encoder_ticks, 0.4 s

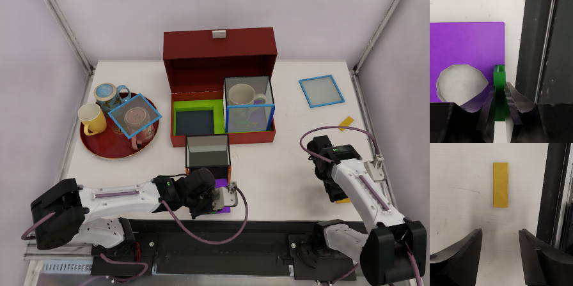R joints 11 64 43 -74 41 96, 153 -362 102, 6 -65 -76, -100 -9 1, 46. L joints -65 74 35 -16 10 17, 105 41 48, 7 -55 -83, -100 -9 -2, 12. Camera -174 9 981, 49 2 -87, 1 -100 -1
2172,2771,2536,1209,2513,3143,46,1311,2893,2451,1871,2156,2241,12

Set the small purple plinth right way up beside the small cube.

2172,2771,2536,1210,2513,3143,46,1312,2898,2449,1882,2155,2251,0
